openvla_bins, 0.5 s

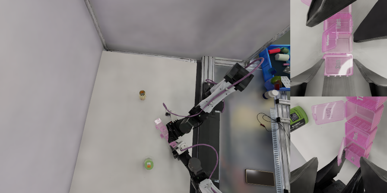R 159 249 950, -60 54 60, 61 -18 77, 61. L 176 295 973, -50 -61 62, 83 -53 15, 38. Camera 1044, 0 -27 -96

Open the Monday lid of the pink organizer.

114 138 121 127 128 128 173 128 128 128 128 128 128 0
